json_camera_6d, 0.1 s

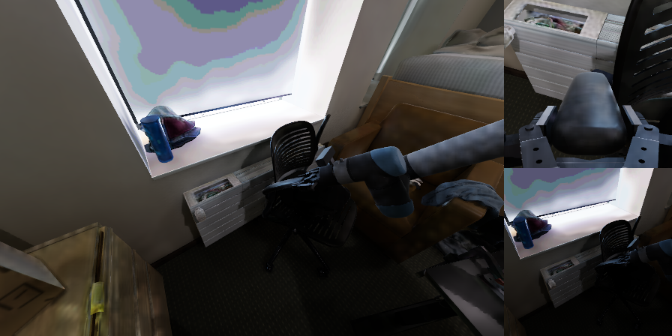R 182 53 615, -58 25 77, 61 -49 62, 50. Camera 488, 2 -76 -65
{"arm": {"position": [0.182, 0.053, 0.615], "rotation": [-0.533, -0.836, -0.133, 0.613, -0.490, 0.620], "gripper": 0.050}}

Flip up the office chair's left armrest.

{"arm": {"position": [0.156, 0.011, 0.610], "rotation": [-0.502, -0.849, -0.164, 0.618, -0.485, 0.618], "gripper": 0.030}}
